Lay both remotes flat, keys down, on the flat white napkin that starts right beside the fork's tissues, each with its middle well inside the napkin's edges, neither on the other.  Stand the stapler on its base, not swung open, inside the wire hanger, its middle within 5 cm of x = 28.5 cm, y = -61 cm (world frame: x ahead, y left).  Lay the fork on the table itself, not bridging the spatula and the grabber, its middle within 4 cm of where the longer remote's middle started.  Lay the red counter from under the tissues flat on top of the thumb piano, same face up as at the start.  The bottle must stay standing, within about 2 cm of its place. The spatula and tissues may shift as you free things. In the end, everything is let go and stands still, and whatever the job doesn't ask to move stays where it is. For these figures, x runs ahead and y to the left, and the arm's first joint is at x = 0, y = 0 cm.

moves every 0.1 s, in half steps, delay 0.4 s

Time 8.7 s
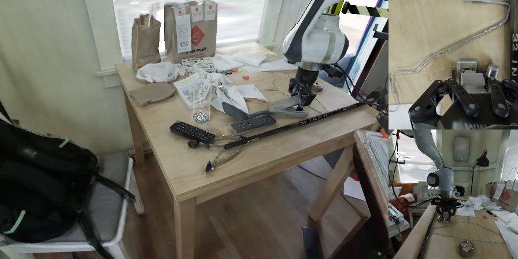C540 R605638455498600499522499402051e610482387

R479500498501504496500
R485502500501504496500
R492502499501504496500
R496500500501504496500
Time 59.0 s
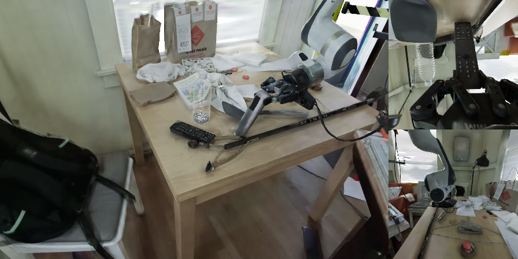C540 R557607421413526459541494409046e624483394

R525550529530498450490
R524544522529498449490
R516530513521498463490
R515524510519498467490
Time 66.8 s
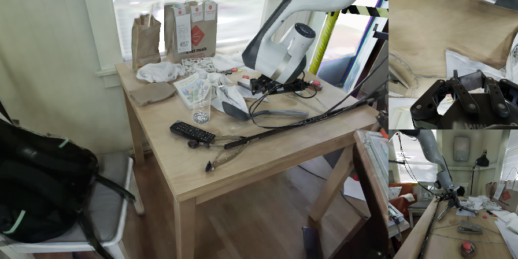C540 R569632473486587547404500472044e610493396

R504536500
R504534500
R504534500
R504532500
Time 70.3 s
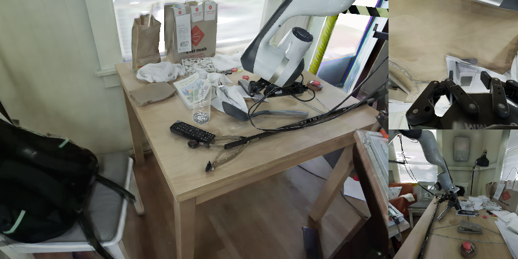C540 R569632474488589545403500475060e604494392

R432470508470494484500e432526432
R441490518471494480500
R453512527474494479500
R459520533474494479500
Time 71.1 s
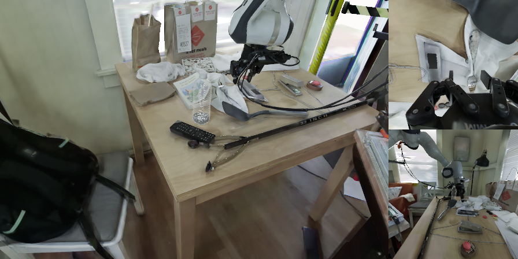C540 R548619471490598515407496465060e585490369

R485514526488496487500
R492514527490498487500
R494514526492498488500
R495514524492498488500
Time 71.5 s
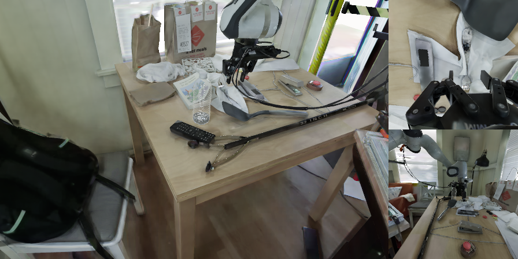C540 R542619472493599508407497462060e583495371

R494516521492498488500
R496516520494498489500
R503516519495500490500
R509516516497500490500
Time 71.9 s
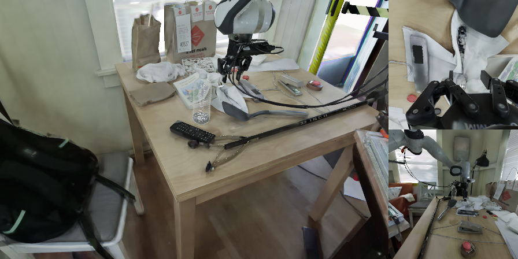C540 R539619474495600503408496461060e582499374

R511516515497500490500
R514516514499500491500
R514514514499502491500
R511514511498502493500
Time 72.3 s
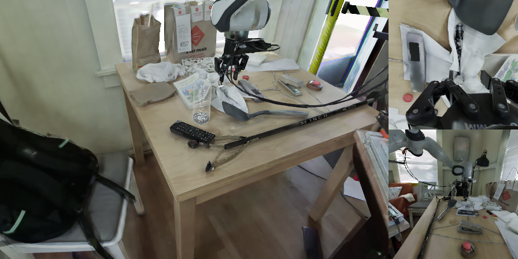C540 R537619474496600500408496460060e582501375

R506510507
R501506503
hold
R496498499
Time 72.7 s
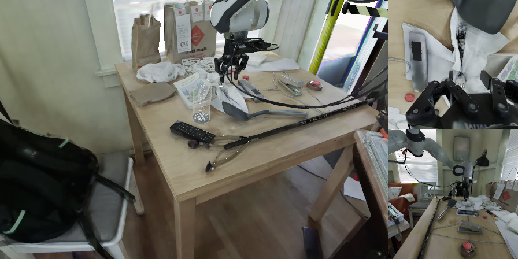C540 R538620476499600500408499461060e582503376

R497496497
R499498497
hold
hold
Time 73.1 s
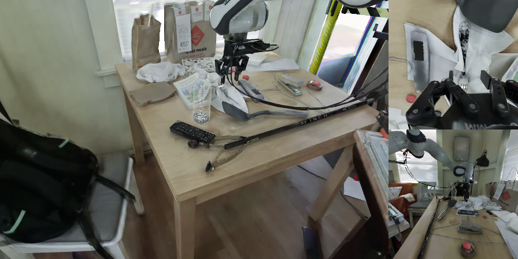C540 R539621476500600499408500461060e582504377

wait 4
R501526498500500500468
R500548500500500500468
R499562502502500501471
R499566508504500500481
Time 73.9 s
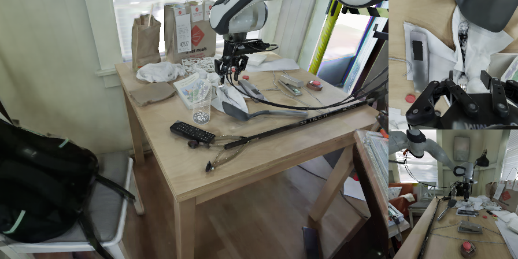C540 R538621476500600499408500461060e582505378

R495560513506498500490
R492550516506500502500
R491542518506500502500
R490534520505500504500
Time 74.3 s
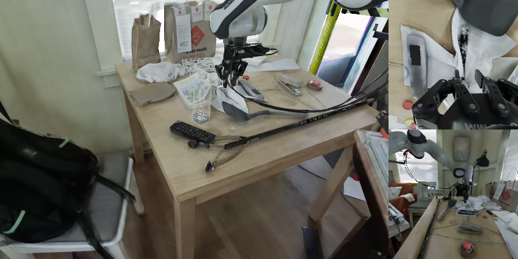C540 R539627474501600497408500461029e582507378

R488526519507500505500
R488526519507500505500
R490526515507500505500
R488524515507500505500
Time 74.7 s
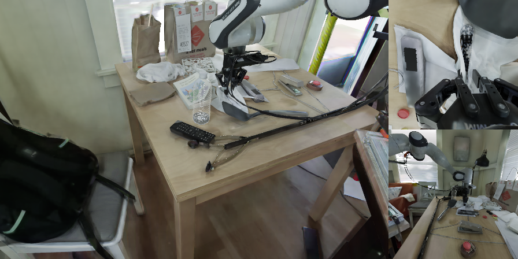C540 R540633474502600497408501460028e581510380

R490522515507502505500
R490522515504502506500
R490518515504502506500
R490516515504502506500
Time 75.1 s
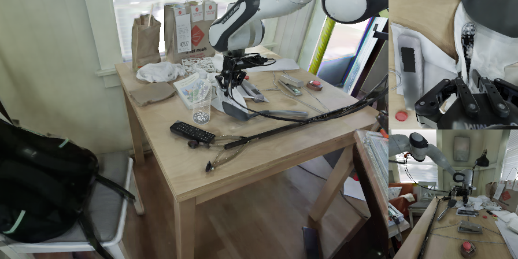C540 R540636474502600497408501460028e581512380

R488512515507502505500
R489512513507502505500
R487510512507502505500
R492510510
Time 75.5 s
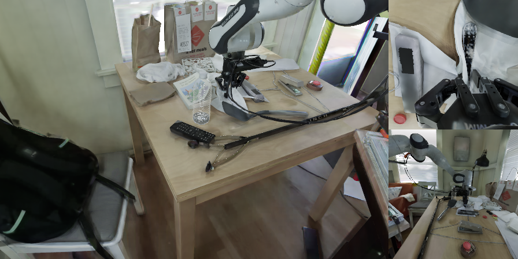C540 R540637474502600497408501460028e581513381

R495508507
R497504503
hold
hold
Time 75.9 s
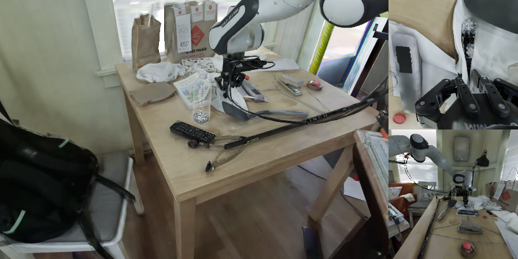C540 R539638476500600499408500461028e581514381

hold
hold
hold
hold
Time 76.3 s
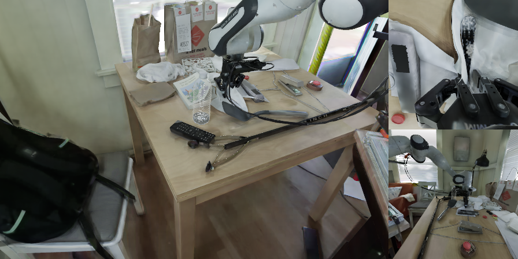C540 R538639476500600500408500462028e580515381

hold
hold
hold
R504500500498498499472
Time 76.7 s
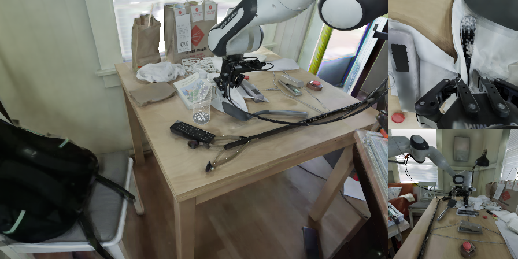C540 R538639476500600500408500461028e580515380

R503500499498498499472
R504500500498500499475
R509502499498500499485
R509502499498500499489
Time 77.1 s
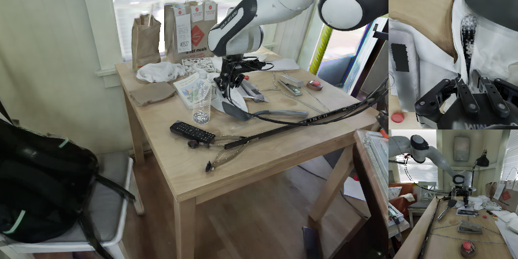C540 R538638476500600500408500461026e580515380

R507502498498500499489
R507502498498500499489
R507502498
R507500498
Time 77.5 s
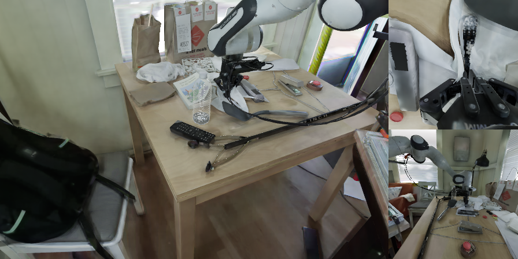C540 R538638476500600500408500460011e580515380

R505500498
R505500498
R505500498
R503500497
R503500497
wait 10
R501458503
R500414506
R504396495500490500490
R500384478501480503490
R501406453501466503490
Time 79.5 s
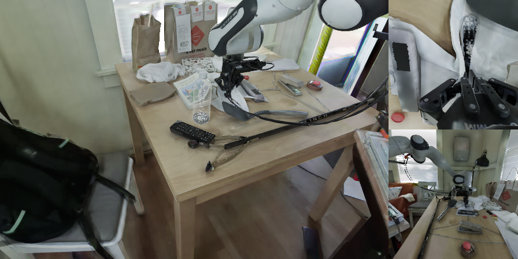C540 R539638476500600500408500460011e581514381

R507432432499456502490
R512454419500450500490
R516468416502448501490
R513472417506446502490
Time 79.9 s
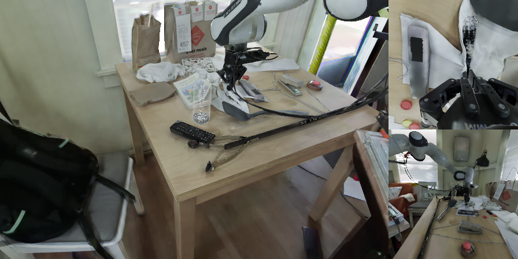C540 R541628478500600499412500453011e582508379

R511472416507446505490
R511468416506444507490e535408460
R511466416506444507490e542408465
R511464418506444507490
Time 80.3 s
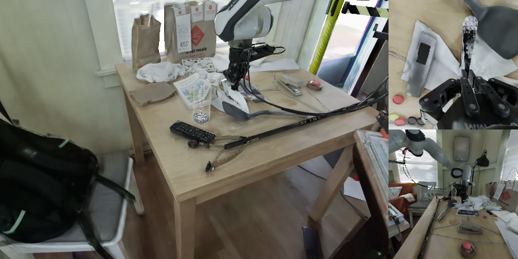C540 R545626469502600497424499435011e582501375

R510462420505444509490
R512462421505446509490
R511464423505446509490
R513464423506446507490
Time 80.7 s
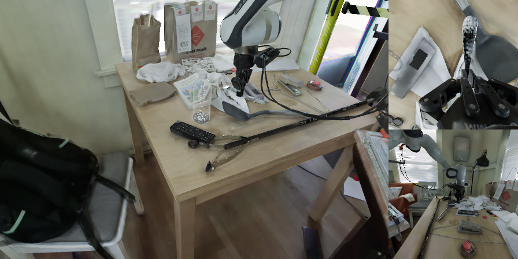C540 R549627457503600497448499415011e585492371

R510464425506444507490
R510464425506444507490
R510466426508444507490
R511468429508444507490
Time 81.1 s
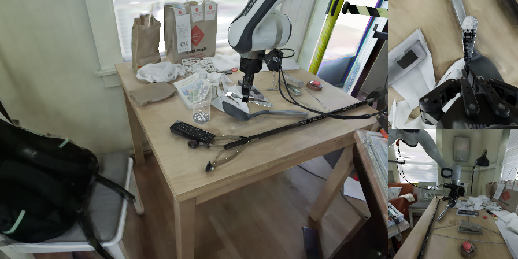C540 R553626447503600496473497404011e589484368

R510470431507446509490
R508478436507448509490
R507488445507448509490
R500506461508464507490
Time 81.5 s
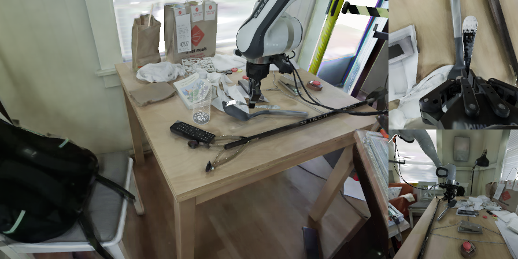C540 R557626436504600496502496400011e593479365

R496520477508480507490
R493524491508490507490
R488526502508496507490
R486522508508498507490
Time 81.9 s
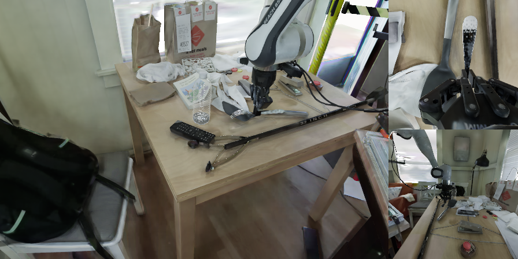C540 R560629427503600496526495404011e595476364

R481518510508500507490
R479514511508500507490
R475510514508502507490
R473510515508502507490
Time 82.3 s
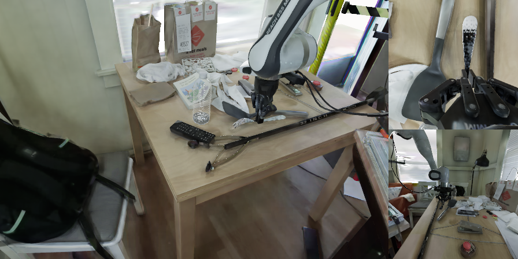C540 R562634424503600496531495405011e595477366

R472506517508502507490
R471506519508502507490e500510515
R470506521508502507490e500510515
R472502521508502507490
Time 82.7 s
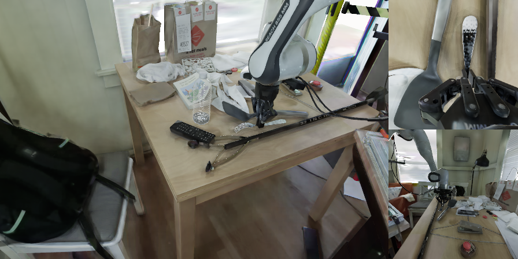C540 R563637423504600496531495405011e593479367

R475500520508502507490
R475498520509500506490
R475498520509500506490
R475498520510500506490
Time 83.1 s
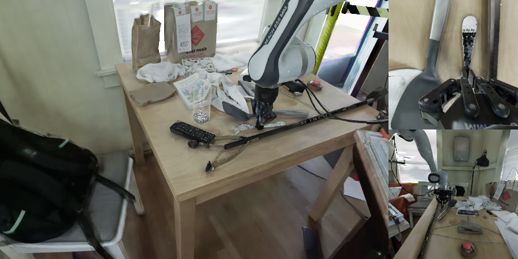C540 R562639423503600496531495405011e593480368

R475498520510500506490
R475498520509500506490
R480498514507500505490
R486498509
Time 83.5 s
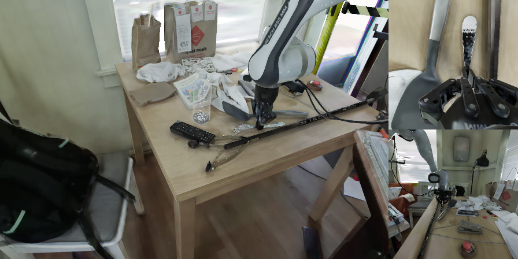C540 R562639423503600496530495405011e594480369

R491498505
R497498503
hold
hold
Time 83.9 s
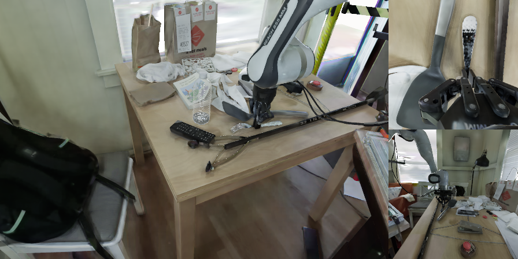C540 R559639425500600499531499405011e593481370

hold
hold
hold
R501498498500502500529
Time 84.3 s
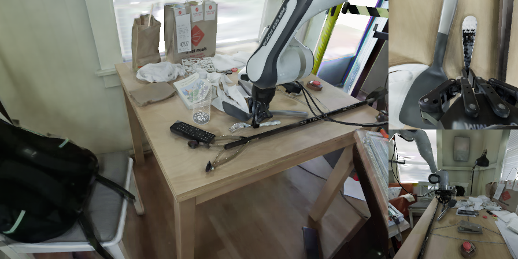C540 R559639426500600500531500405011e593481370

R501498498500502500529
R501498498500500500529
R501498498500500500519
R501498498500500500510
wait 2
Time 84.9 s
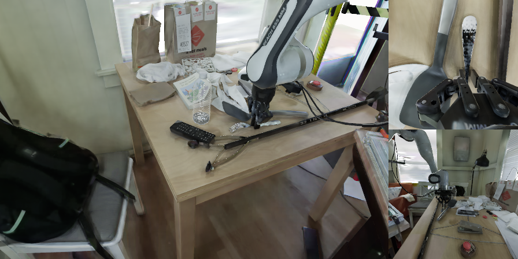C540 R559639426500600500530500405030e593481370

hold
hold
hold
hold
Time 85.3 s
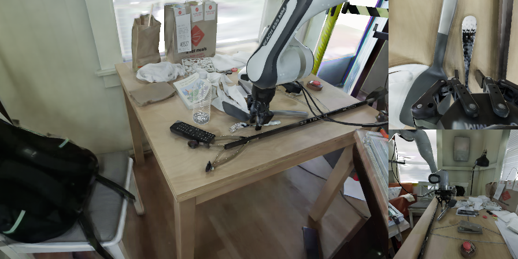C540 R559639426500600500530500405041e594480369

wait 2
R499454497
R496410494
R483396483500510506500
R475398465497520512500
R465424447497530518500
R461450440498538523500
R452470436499542525500
R447482438501544526500
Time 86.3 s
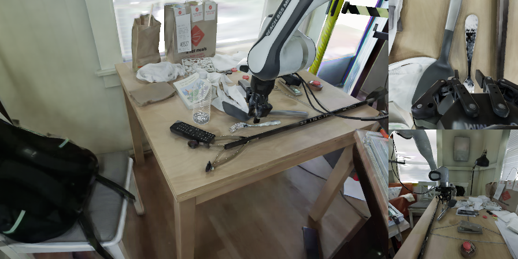C540 R555628427496600503527504404041e597475366

R445486442502544529500
R446486447502544529500
R448484452502544529500
R448482456502542527500
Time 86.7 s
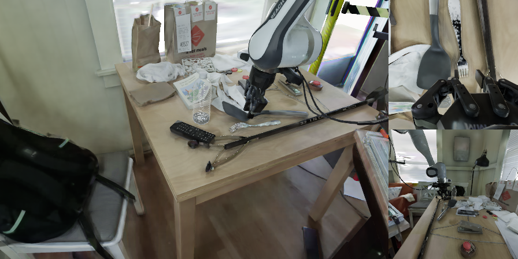C540 R546622419485599504507506400041e601470362

R450486459502540527500
R447492460502540527500e548556641
R463506475499530519500e537556624
R459510473496532520500e526566615
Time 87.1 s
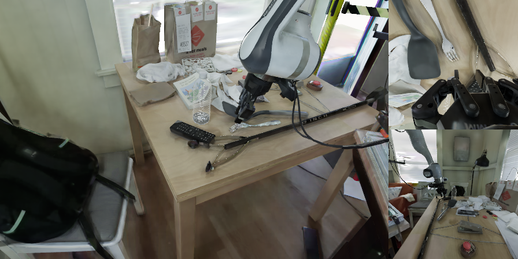C540 R536619410471595512482507402041e602470364

R456512470496532520500
R460516465497530518500
R475522466496520511500
R480522469494516509500e474526507
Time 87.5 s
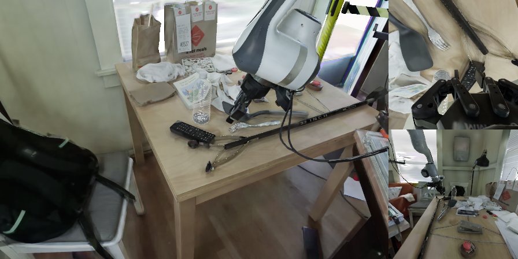C540 R529615407463591520466507406041e607474375

R485520477495514507500e470512488
R488516480498514506500
R493516480500514504500
R497514481501512503500
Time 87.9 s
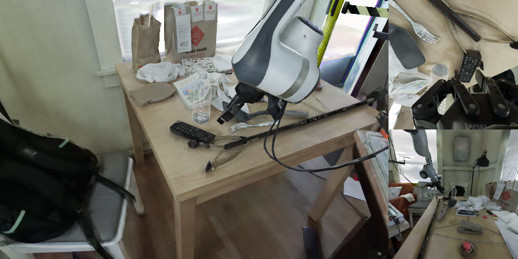C540 R523615403458587525454503411041e607480383

R500510485502512501500
R503504488504512501500
R505500493504508501500
R510500497503506499500
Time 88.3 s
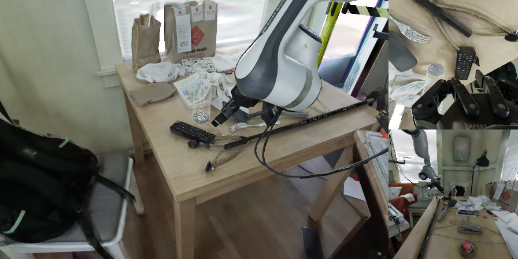C540 R519616400455585526448499414041e603481381

R515500500
R517500505
R519504505
R519508501
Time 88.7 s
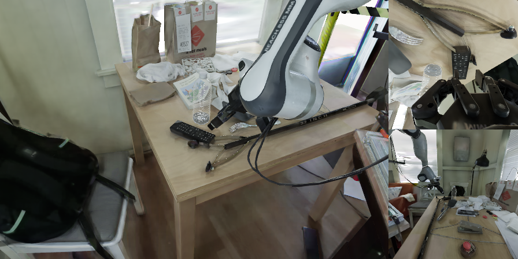C540 R517616398454584529444498417041e599480376

R516508498
R509506495
R502502494
R500502496
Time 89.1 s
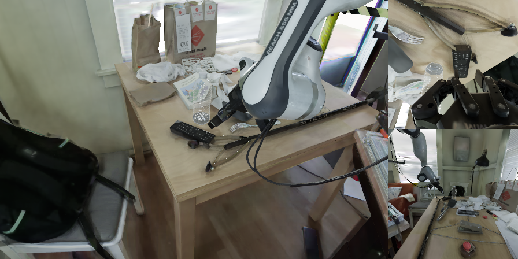C540 R518615399455584530443499418041e598479374

hold
hold
hold
hold
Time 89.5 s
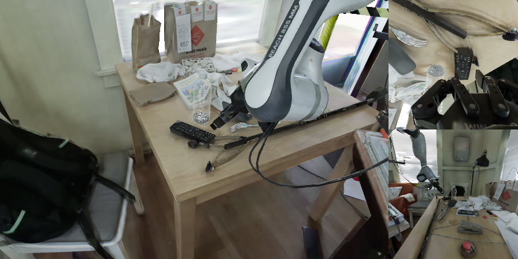C540 R519616399455584530443500418041e598479373

hold
R491530505500498500530
R486556509500496500530
R481576510500496500527
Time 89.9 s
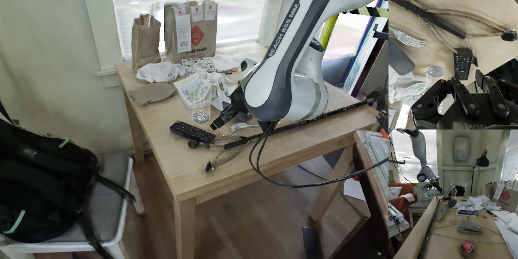C540 R519616399456585530444499417041e598479373

R479586509500498500518e437564497
R474582507502500501510
R471572508
R471560508
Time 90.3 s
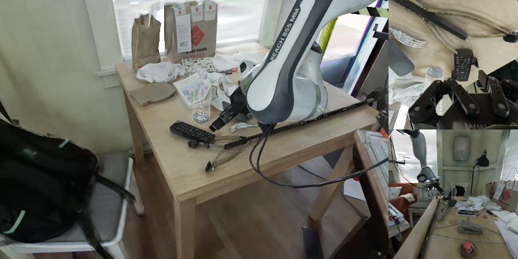C540 R519620399455585529445499416061e595481372

R473550509
R477544510
R481542510
R482540508
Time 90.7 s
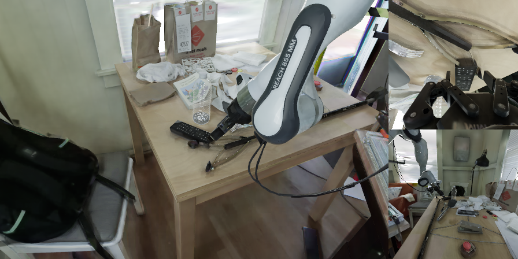C540 R518629400456585528445500416071e589486370

R483538506e474540505
R483536506e476538506
R483536506
R485532505
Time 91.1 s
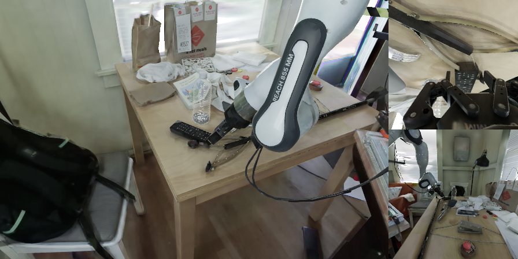C540 R517632401456585529445500416071e585489368

R485528505
R486524503e487528510
R487520501e490526513
R487520501e492524516
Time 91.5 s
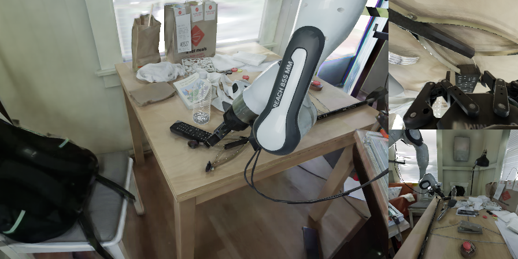C540 R517634401456585529445500417071e584490367

R487520501
R488518502
R491514501e495518513
R493506502e499512513
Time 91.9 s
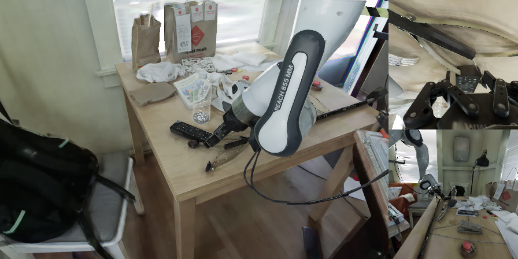C540 R516635401456585529445500417071e582491366

R496500500
R499496502
R501494503
R501492503e507496509
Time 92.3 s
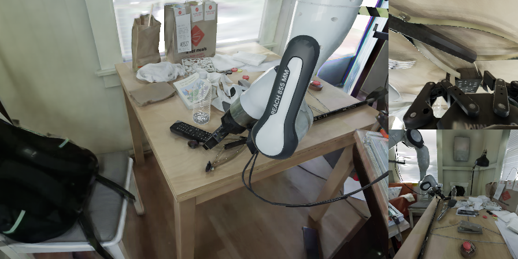C540 R515638401456585529445500417071e581493367

R501492503e507496509
R501492503
R503494503
R503494503
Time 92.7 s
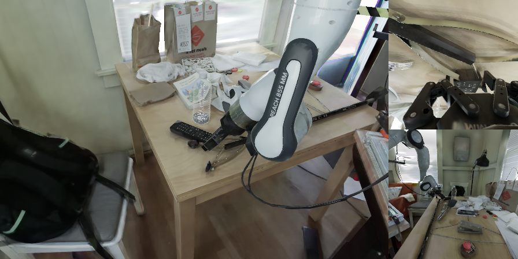C540 R515638401456585529445500416071e581494367

R503494503e506496507
R504496501e506496507
R504496501
R503496499
R501496496
R501496496e505496504
